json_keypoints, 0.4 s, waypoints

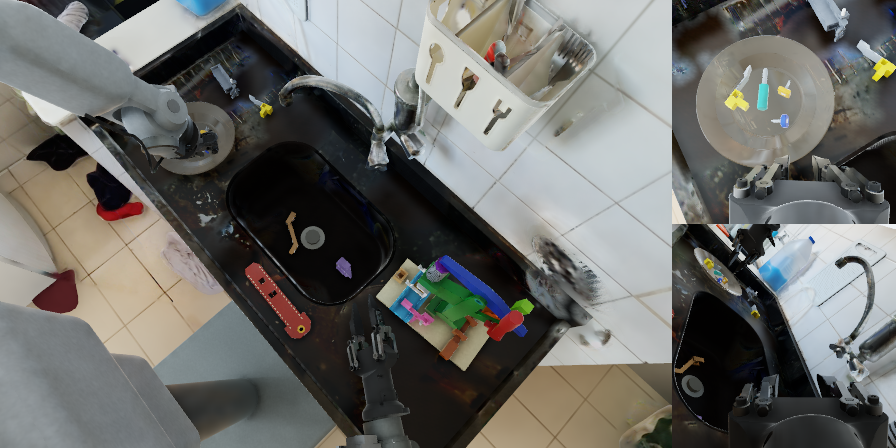R 406 -108 332, 55 81 -18, 59 -23 78, 46. L 399 393 255, 20 27 -94, 85 -52 3, 28. Camera 293 -157 1080, 23 25 -94, 73 -68 0
{"right": {"points": [339.6, -205.9, 353.2, 386.7, -100.8, 305.8, 425.5, -115.9, 357.3]}, "left": {"points": [374.8, 360.1, 367.5, 419.3, 380.2, 255.3, 378.8, 405.1, 253.8]}}

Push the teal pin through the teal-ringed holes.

{"right": {"points": [339.4, -205.9, 353.0, 386.4, -100.8, 305.3, 425.8, -116.3, 357.6]}, "left": {"points": [368.0, 447.1, 312.8, 414.5, 476.5, 203.5, 374.5, 502.8, 204.0]}}
